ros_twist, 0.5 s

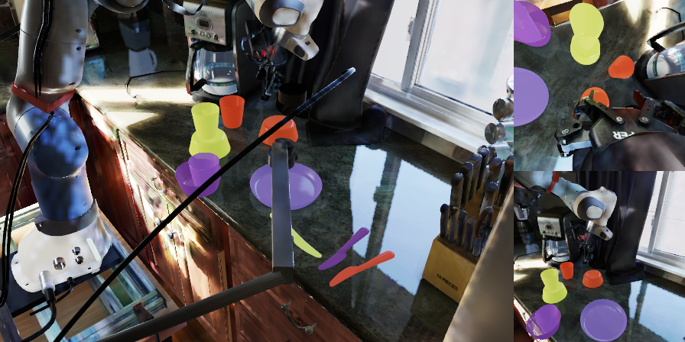R 594 49 152, -19 34 -92, 49 85 22, 88. Camera -147 -859 746, 50 62 -60, 78 -62 0

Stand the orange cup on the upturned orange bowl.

twist: {linear: {x: -0.018, y: 0.118, z: -0.048}, angular: {x: -0.29, y: -0.29, z: 0.45}}
gripper: {position: 0.088}
